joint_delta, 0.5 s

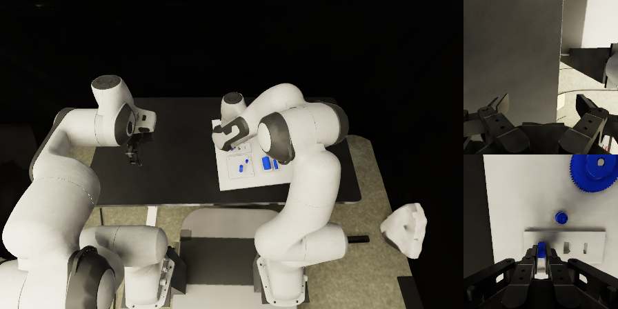R joints -1 23 20 -131 -16 152 -20, 501 -73 43, 0 1 -100, 10 -100 -1, 9. L joints -1 -40 1 -154 1 112 44, 324 250 297, -4 1 -100, -100 0 4, 85. Camera -182 -46 1140, 50 -2 -86, -3 -100 1

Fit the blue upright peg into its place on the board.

R505510494503493507505491
